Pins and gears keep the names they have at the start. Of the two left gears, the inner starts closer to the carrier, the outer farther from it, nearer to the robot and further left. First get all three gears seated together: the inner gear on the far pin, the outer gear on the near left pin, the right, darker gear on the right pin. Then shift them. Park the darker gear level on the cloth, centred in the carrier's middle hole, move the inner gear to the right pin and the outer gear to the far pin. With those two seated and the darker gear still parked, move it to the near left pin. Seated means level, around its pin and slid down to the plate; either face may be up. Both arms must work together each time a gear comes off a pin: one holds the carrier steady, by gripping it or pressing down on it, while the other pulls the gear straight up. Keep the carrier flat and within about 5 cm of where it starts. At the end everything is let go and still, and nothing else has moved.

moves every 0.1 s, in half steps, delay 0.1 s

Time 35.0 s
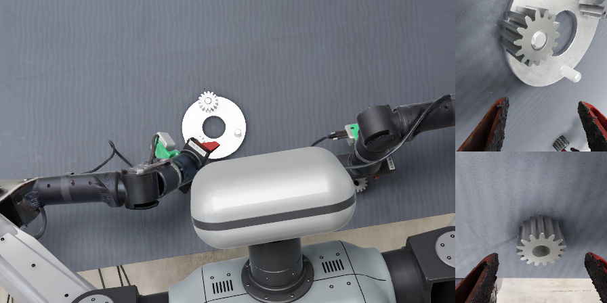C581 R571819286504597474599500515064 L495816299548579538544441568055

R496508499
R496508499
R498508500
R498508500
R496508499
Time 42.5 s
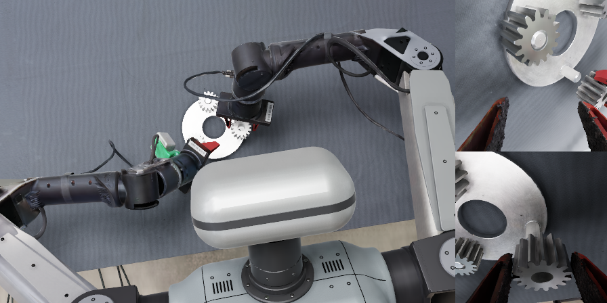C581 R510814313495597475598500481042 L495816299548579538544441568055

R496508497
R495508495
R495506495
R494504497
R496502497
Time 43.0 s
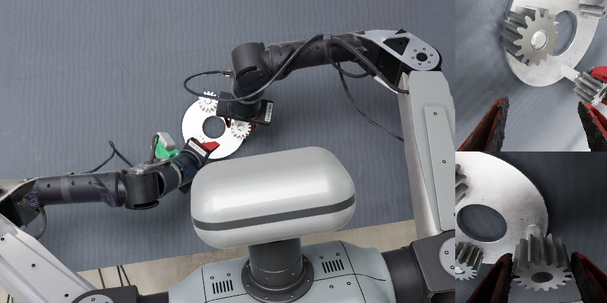C581 R510815313495597475598500480042 L495816299548579538544441568055

R496502497
R497502495
R497502495
R496502497
hold
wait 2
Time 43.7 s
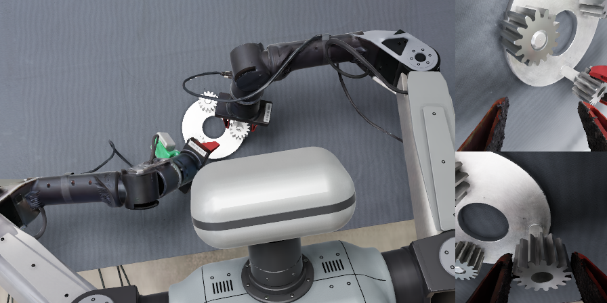C581 R510815313495597475598500481042 L495816299548579538544441568055

hold
R496502497
R493504493
R495504493
R497504495
R500504500
R500506500
R500508500
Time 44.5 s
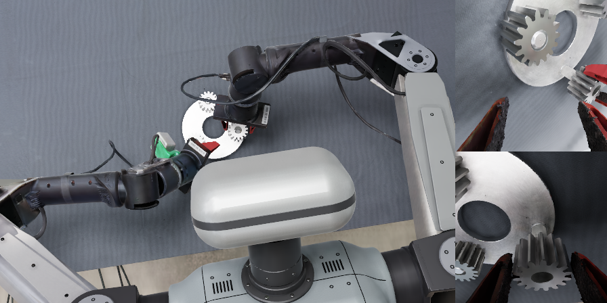C581 R509816312495597475598500481042 L495816299548579538544441568055

R500510500
R500510500
R500510498
R498510500
R498510500
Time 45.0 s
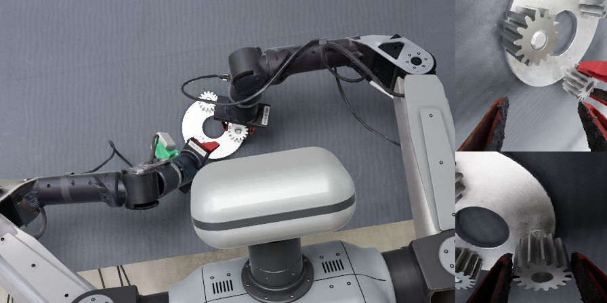C581 R509819312495597475598500481042 L495816299548579538544441568055

R498508498
R500506498
R500506498
R500506500
R500508500
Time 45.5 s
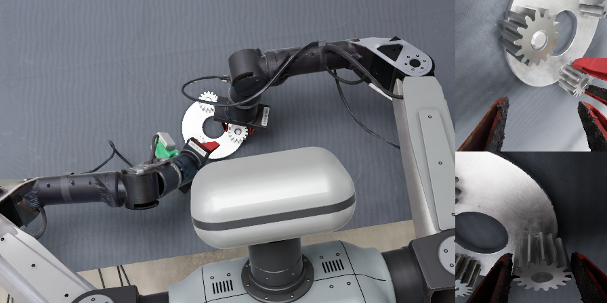C581 R509820312495597475598500481042 L495816299548579538544441568055

R500506500
R498506498
R498506498
R500506500
R500506498
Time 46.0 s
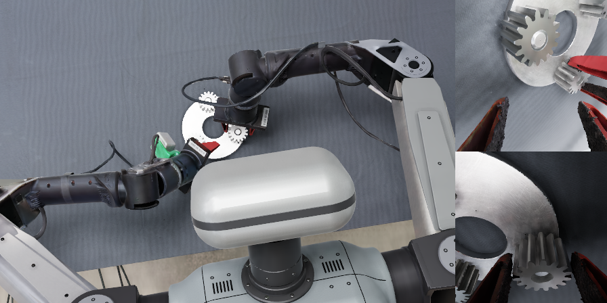C581 R509822312495597475598500481042 L495816299548579538544441568055

R500506500
R500506500
R498504500
hold
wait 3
R500502500500500500514 L505506509500500500460
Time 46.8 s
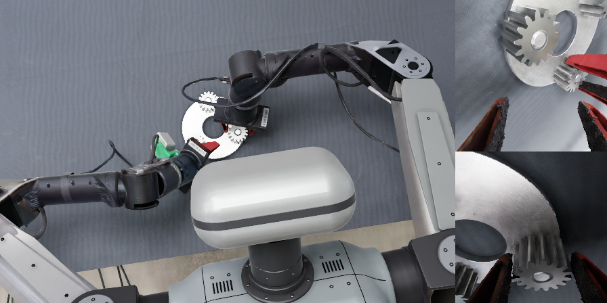C581 R509823312495597475598500481042 L495816299548579538544441568055

R500502500500500500514 L509512518500500500460
R500502500500500500513 L508508515500498500460
L511510510500500500478
L509516509502500500493
L507516509
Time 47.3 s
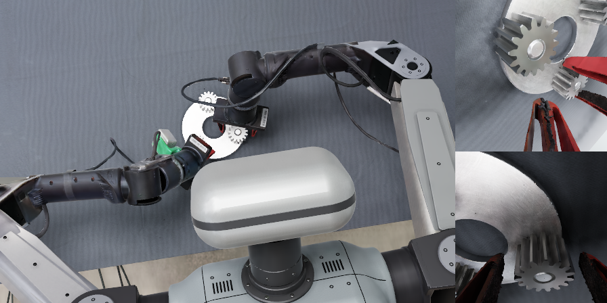C581 R508823312495597475598500481055 L496818302548579538543441568000

L506518503
L504518503
L504520501
L504516501
L504514501
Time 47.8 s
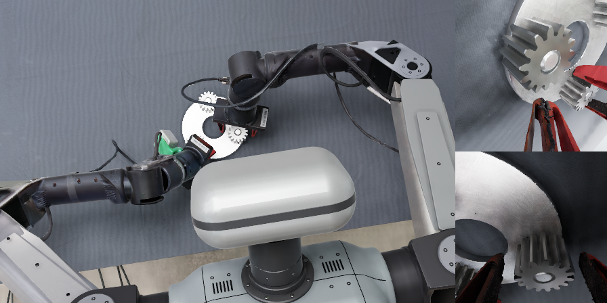C581 R508823312495597475598500481055 L496822302547579538543441569000

L504514501
L504514501
L504512501
L504510503
L504508503
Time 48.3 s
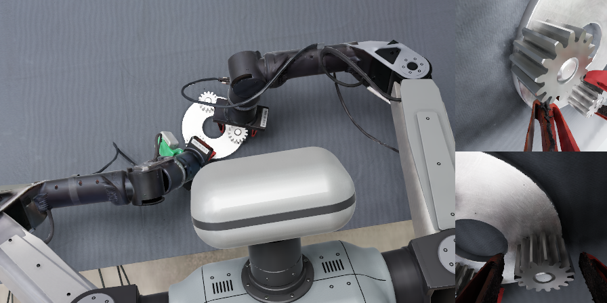C581 R508823312495597475598500481055 L496825302548579538543441568000

L502510500
L502512500
L500514500
L498516500
L496516497
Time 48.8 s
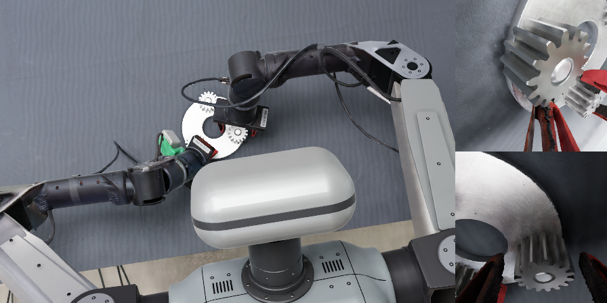C581 R508823312495597475598500481055 L497825303549578539543439567000

L496518497
L494520497
L494522497
L495524495495498503500
L493526495495498503500
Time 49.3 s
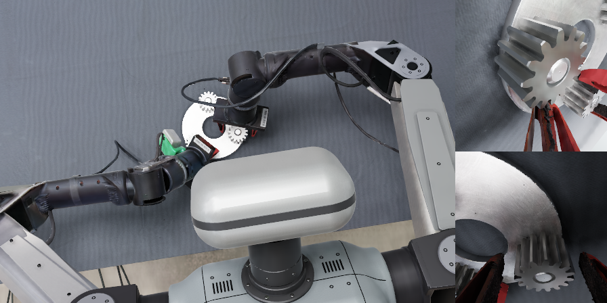C581 R508823312495597475598500481055 L498825303550577540543438566000

L491528495493498505500
L489530492493498505500
L489532492493496505500
L489532492493496505500
L487532492493496505500
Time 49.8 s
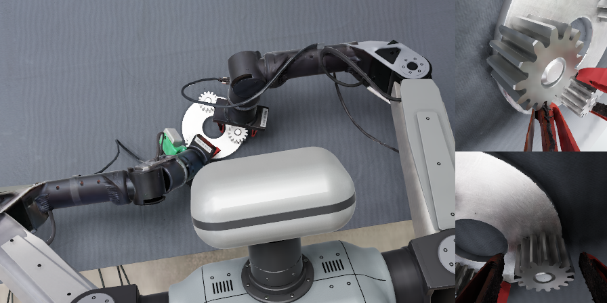C581 R508823312495597475598500481055 L498825304551576540543437564000

L487532490491496507500
L485532490491496507500
L485532490491494507500
L485532490491494507500
L485532490491496507500
L485532490491496507500
L485532490491496507500
R500500500500500500460 L485532490491494507500
R500500500500500500460 L485532490491494507500
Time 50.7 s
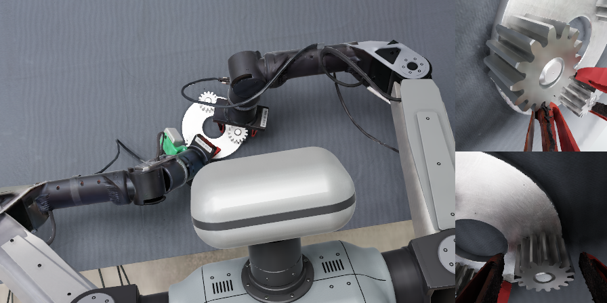C581 R508823312495597475598500481049 L499825304551576540543436564000

R498500500500500500460 L485532490491496507500
R498500500500502502460 L485532490491496507500
R498500500500502502460 L485532490491494507500
L485532490491494507500
R496492499 L485532490491496507500
R496488499 L485532490491496507500
R498480502 L485532490491496507500
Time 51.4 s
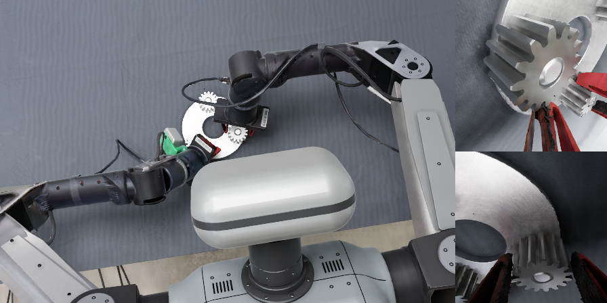C581 R509823312495596474598500480042 L499825304551576540543436564000

R498472502 L485532490491494507500
R500466502 L485532490491494507500
R500468502 L485532490491496507500
R499468504 L485532490491496507500
R499466504 L485532490491496507500
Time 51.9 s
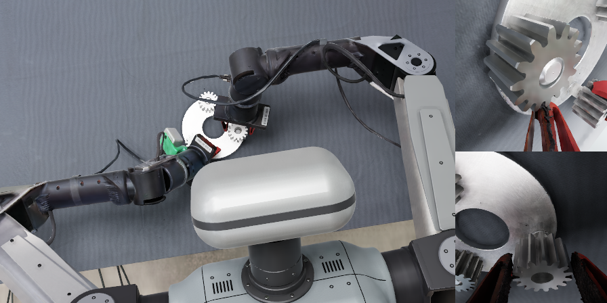C581 R509819312494596474598500480042 L499825304551576540543436564000

R491468507500492500490 L485532490491494507500
R480472509500488500490 L485532490491494507500
R481480507502490498490 L485532490491496507500
R477486507502490498490 L485532490491496507500
R474490508500488498490 L485532490491494507500
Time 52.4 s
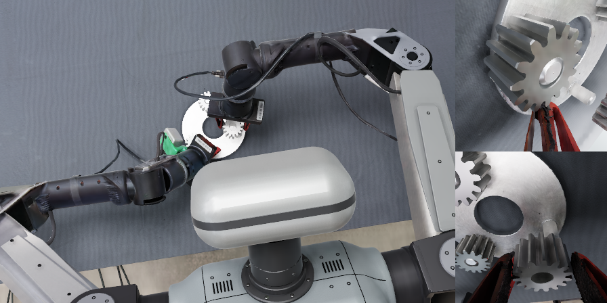C581 R505814313495596474599501485042 L499825304551576540543436564000

R476490509500490498490 L485532490491494507500
R475490506502488498490 L485532490491496507500
R477494507502488498490 L485532490491496507500
R477494507500490498490 L485532490491496507500
R479498507500490498490 L485532490491494507500
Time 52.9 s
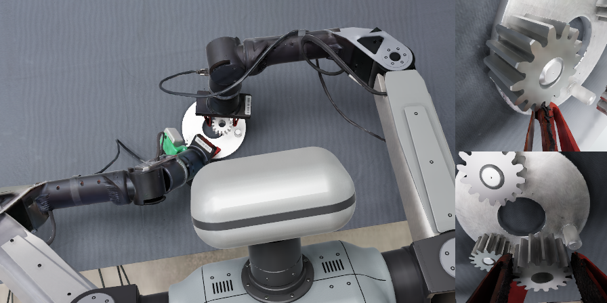C581 R500814315497596474600501494042 L499825304551576540543436564000

R481500507500490498490 L485532490491494507500
R483500505500490498490 L485532490491496507500
R488500502500492498490 L485532490491496507500
R494504499 L485532490491496507500
R498508498 L485532490491494507500
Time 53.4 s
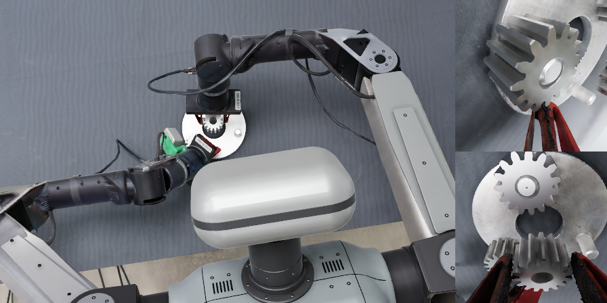C581 R496815316499596474600501501042 L499825304551576540543436564000

R502510498 L485532490491494507500
R502510500 L485532490491496507500
R502508500 L485532490491496507500
R500506500 L485532490491494507500
R500504498 L485532490491494507500
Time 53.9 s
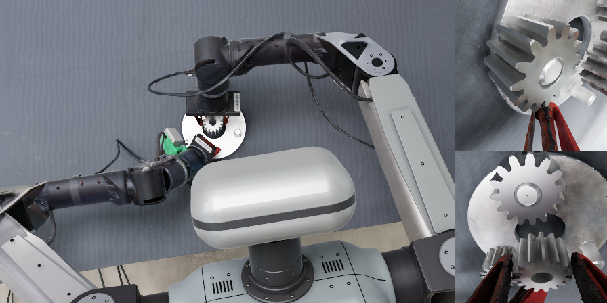C581 R496818316499596474600501501042 L499825304551576540543436564000

R500504500 L485532490491496507500
R500504498 L485532490491496507500
R502502500 L485532490491496507500
R500502500 L485532490491494507500
L485532490491494507500
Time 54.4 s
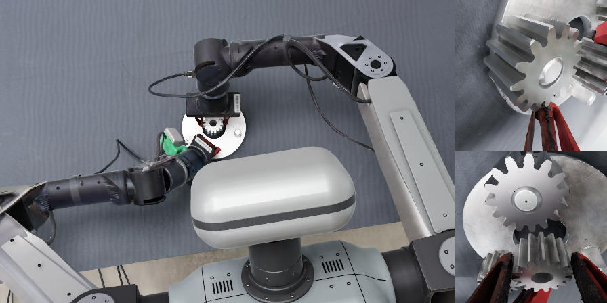C581 R496820316500596473600501501042 L499825304551576540543436564000

R500500500 L485532490491496507500
R500500498 L485532490491496507500
R500502498 L485532490491496507500
R500502500 L485532490491494507500
L485532490491494507500
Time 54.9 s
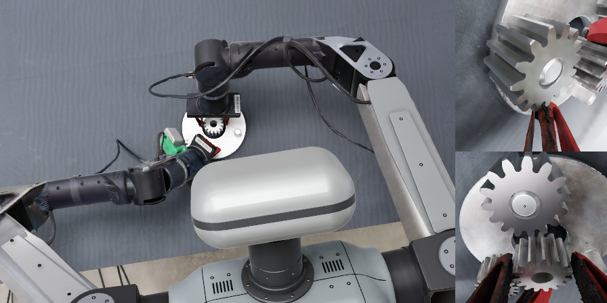C581 R496821316500596473600501501042 L499825304551576540543436564000

R498500500 L485532490491496507500
R498500500 L485532490491496507500
R498502498 L485532490491494507500
L485532490491494507500
L485532490491496507500
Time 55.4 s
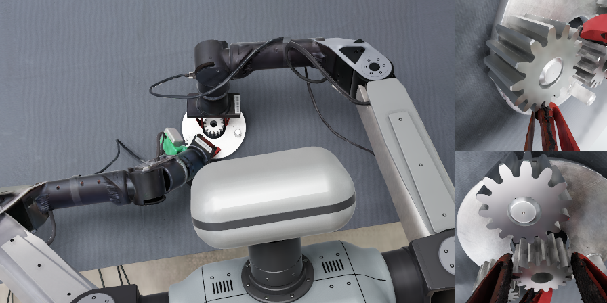C581 R496822316500596474600500501042 L499825304551576540543436564000

L485532490491496507500
L485532490491496507500
L485532490491494507500
L485532490491494507500
L485532490491496507500
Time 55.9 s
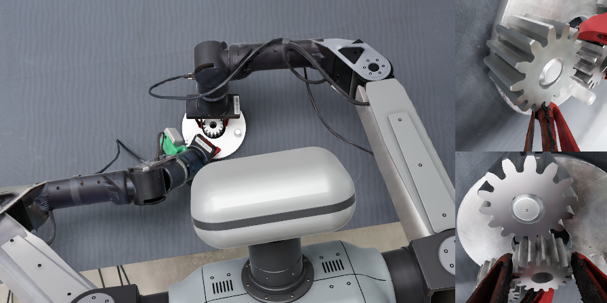C581 R496822316500596473600501501042 L499825304551576540543436564000

L485532490491496507500
L485532490491496507500
L485532490491494507500
L485532490491494507500
R502502500 L485532490491496507500
R504506503 L485532490491496507500
R504506503 L485532490491494507500
R502508500 L485532490491494507500
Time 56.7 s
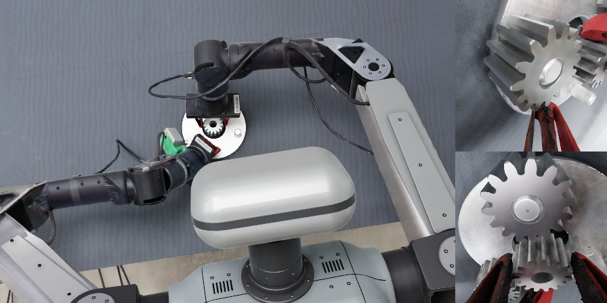C581 R496822316500596474600501502042 L499825304551576540543436564000

R502510498 L485532490491496507500
R502510498 L485532490491496507500
R502510498 L485532490491496507500
R500510500 L485532490491494507500
R500510498 L485532490491494507500
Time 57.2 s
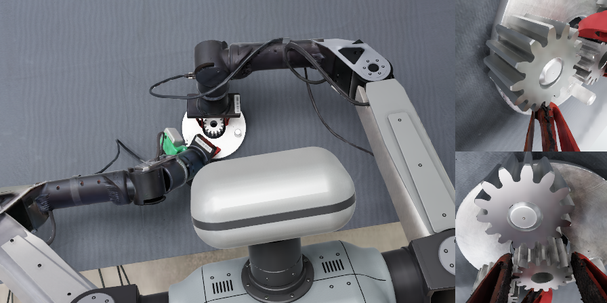C581 R496823316500596474600500501042 L499825304551576540543436564000

R500508498 L485532490491496507500
R499508496 L485532490491496507500
R498510498 L485532490491496507500
R498512498 L485532490491494507500
R499508496 L485532490491494507500
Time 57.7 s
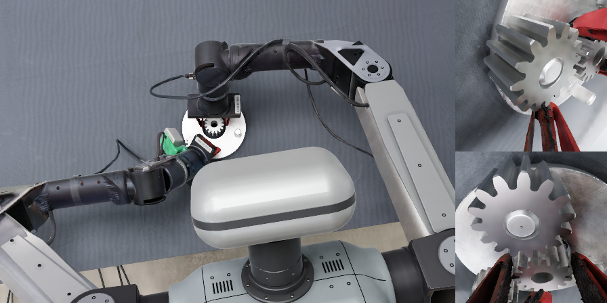C581 R496824317500596474600500501042 L499825304551576540543436564000

R499506496 L485532490491496507500
R498504498 L485532490491496507500
R498504498 L485532490491494507500
R498504498 L485532490491494507500
L485532490491496507500
L485532490491496507500
L485532490491496507500
L485532490491494507500
R500498500500500500519 L485532490491494507500
R500494500500500500519 L485532490491496507500
R500466498500500500517 L485532490491496507500
R502440500 L485532490491496507500
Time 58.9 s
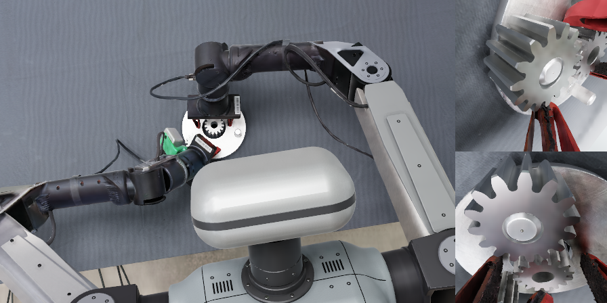C581 R496824316500596473600500501058 L499825304551576540543436564000

R502444514502514500500 L485532490491494507500
R502464525502528498500 L485532490491494507500
R505484531500534498500 L485532490491496507500
R503492533500534498500 L485532490491496507500
R504496525502522500500 L485532490491494507500
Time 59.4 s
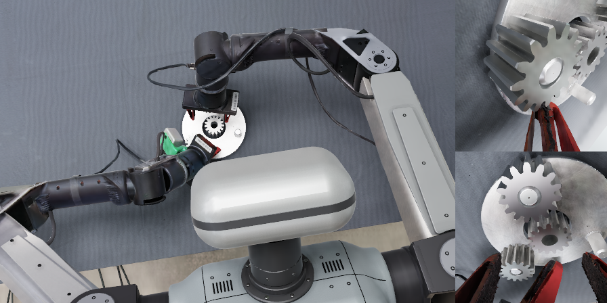C581 R494815317496596473599501487060 L499825304551576540543436564000

R504498527502524500500 L485532490491494507500
R503498531500530498500 L485532490491496507500
R504498525500520498500 L485532490491496507500
R504500527500520498500 L485532490491496507500
R502502527500526498500 L485532490491494507500
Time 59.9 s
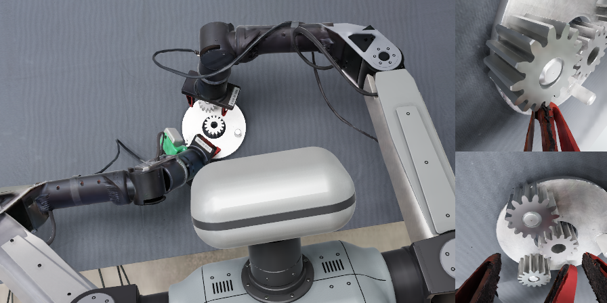C581 R492814323490596475594501465060 L499825304551576540543436564000

R504502525500524500500 L485532490491494507500
R505504523500522500500 L485532490491496507500
R506508525500524498500 L485532490491496507500
R507510523502524498500 L485532490491496507500
R505508517502516498500 L485532490491494507500
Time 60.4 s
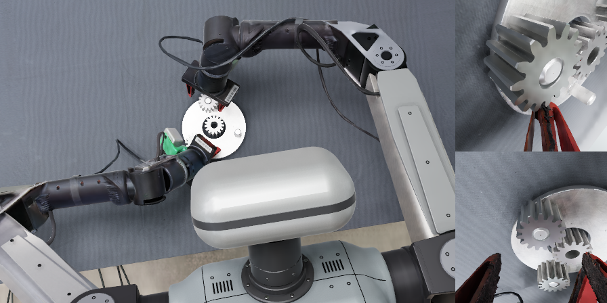C581 R491815327486596477586500449060 L499825304551576540543436564000

R509510509500506498500 L485532490491494507500
R508514503 L485532490491496507500
R506516501 L485532490491496507500
R506516501 L485532490491496507500
R506514501 L485532490491494507500
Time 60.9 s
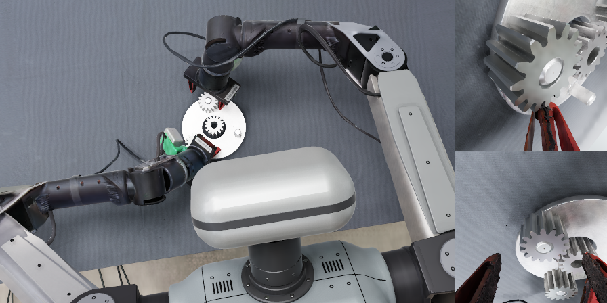C581 R492817329485596479582500443060 L499825304551576540543436564000

R506512503 L485532490491494507500
R506512503 L485532490491496507500
R506512503 L485532490491496507500
R506512501 L485532490491494507500
R506510501 L485532490491494507500
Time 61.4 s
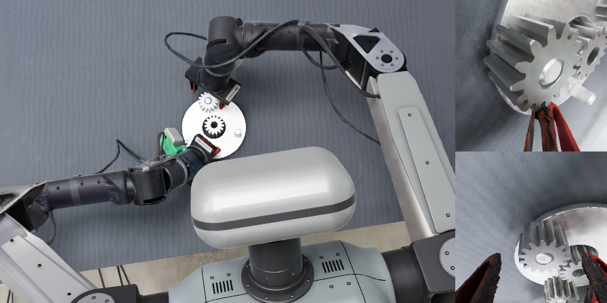C581 R492819330485597479582500443060 L499825304551576540543436564000

R506510501 L485532490491496507500
R506510503 L485532490491496507500
R504510501 L485532490491496507500
R504508501 L485532490491494507500
R504508501 L485532490491494507500
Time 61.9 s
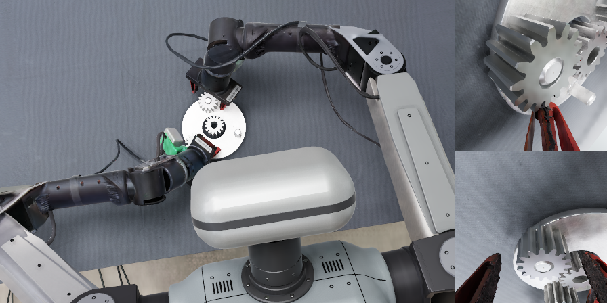C581 R492821330485597479582500442060 L499825304551576540543436564000

R504510501 L485532490491496507500
R504510501 L485532490491496507500
R502510500 L485532490491496507500
R502508500 L485532490491494507500
R502506500 L485532490491494507500
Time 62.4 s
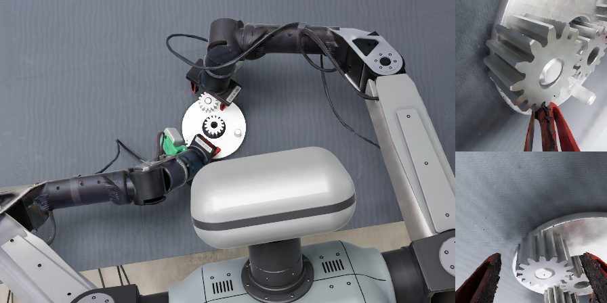C581 R492822330485597479582500442060 L499825304551576540543436564000

R504504501 L485532490491496507500
R504504501 L485532490491496507500
R504504501 L485532490491496507500
R504504501 L485532490491494507500
R504502501 L485532490491494507500
L485532490491496507500
L485532490491496507500
L485532490491494507500
R500502500500500500460 L485532490491494507500
R500500500500500500460 L485532490491496507500
R500500500500500500460 L485532490491496507500
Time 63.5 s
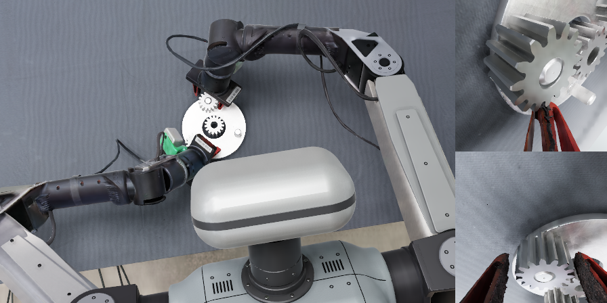C581 R493823330485597479582500443045 L499825304551576541543436564000

R500500500500500500460 L485532490491496507500
R500500500500500500460 L485532490491494507500
R500500500500500500460 L485532490491494507500
R498494500 L485532490491496507500
R500488500 L485532490491496507500
R500480500 L485532490491496507500
R500474502 L485532490491494507500
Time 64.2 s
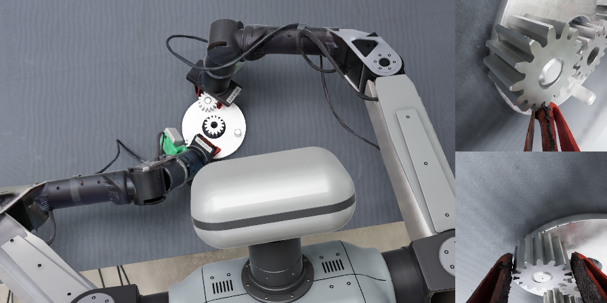C581 R493823329485597479582500442042 L499825304551576541543436564000

R498466502 L485532490491494507500
R498464500 L485532490491496507500
R498464500 L485532490491496507500
R498464500 L485532490491496507500
R505466495500504502490 L485532490491494507500
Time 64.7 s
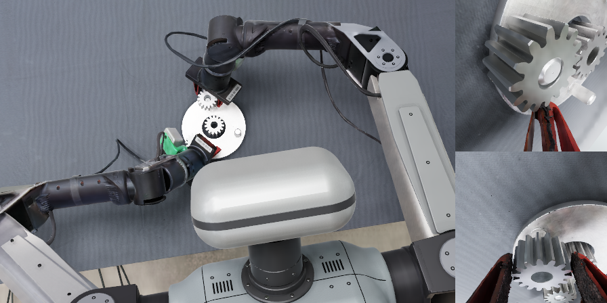C581 R493817329485597479582500442042 L499825304551576541543436564000

R512470488500508502490 L485532490491494507500
R518476487500510500490 L485532490491496507500
R520482489502510500490 L485520490491496507500
R520484489502508500490 L485508490491494507500
R520486487502508502490 L485496490491496507500
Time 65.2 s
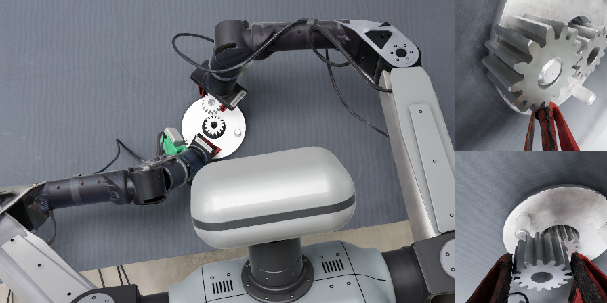C581 R495813326484596479577499436042 L499825304551576540543437565000

R516490490502506502490 L489492490493498505500
R518490489500506500490 L492486497
R519492483500510500490 L496478497
R523492479500510500490 L498474500
R525496480500508500490 L496474499
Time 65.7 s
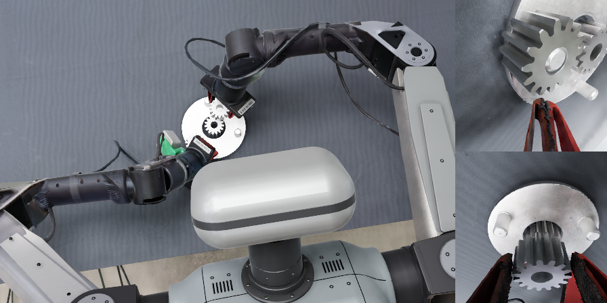C581 R499812323482597481572500431042 L497823302548579537544441568000

R525496482500510502490 L495474495
R523496479500510502490 L495476495
R523496479500510500490 L493478493
R521498481500508500490 L491482491
R521498481500508500490 L492484489
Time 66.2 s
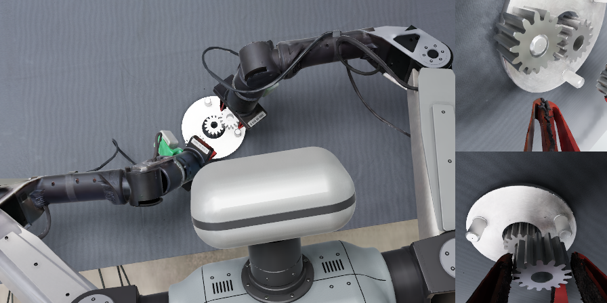C581 R505811317480596482565500424042 L496818300548579538544441568000

R518498487500506500490 L493488491
R516500488500504500490 L494488497499504504500
R516502490502506500490 L496490501499510506500
R516502488500506500490 L495488505499512508500
R514502486500506500490 L497490506499510506500
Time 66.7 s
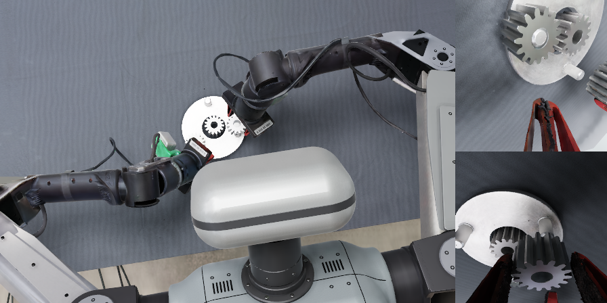C581 R508812314479596484560500420042 L495815299548581535548443567000

R512502490 L497492508499508506500
R509500491 L499496506499504506500
R505500497 L496494510499508508500
L499492506499514508500
R500500500 L496490512498514510500
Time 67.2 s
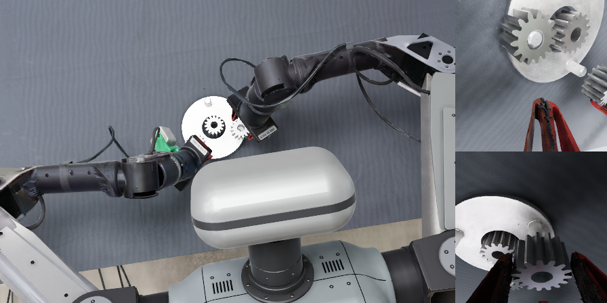C581 R510813313478596484558500418042 L494814298546584530555447565000

R498500500 L498492510498510510500
R498500498 L498490512499510508500
R498500500 L501492508499510506500
L498494510499508506500
L499494508499508508500
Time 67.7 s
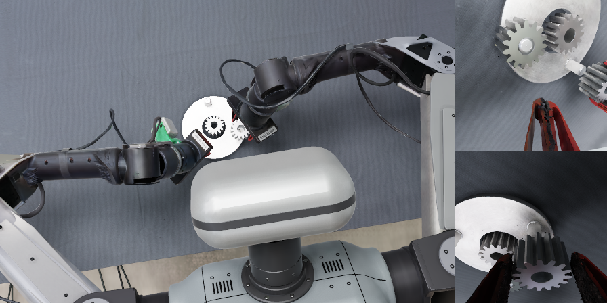C581 R510814312478596484558500418042 L493812300543587524564452559000

R500500502 L499494508499508508500
L499494508499508506500
L499496506499506504500
R498500500 L499498508499506504500
L499498508499506506500
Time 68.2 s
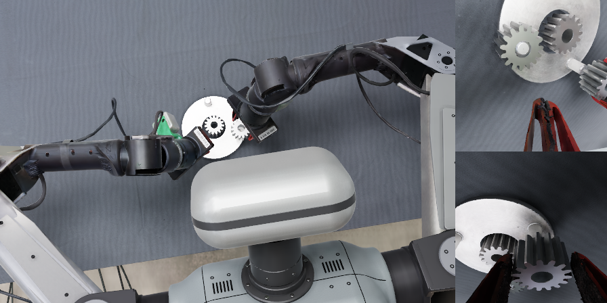C581 R510814313478596485558500418042 L493811300541589519570456556000

R498502500 L497496508499506506500
L499496508499508506500
L497496508499508506500
R496502497 L499496508499508506500
R496504499 L499496508499506506500
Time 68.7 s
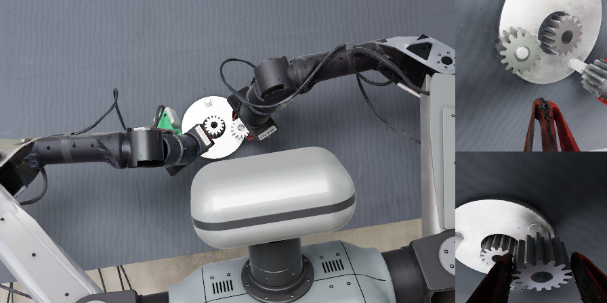C581 R510814313478596485557500418042 L492811301538591516576460552000

L499498508501504504500
L499498506
hold
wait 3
R496502497
R492502497
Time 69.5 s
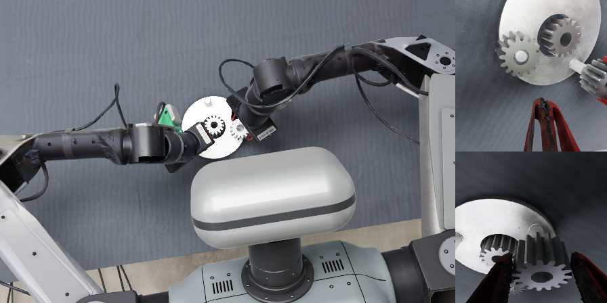C581 R510815313478596485558500418042 L491811302536592515578461550000

R492504497
R496506499
R500508500
R502508500
R502508500
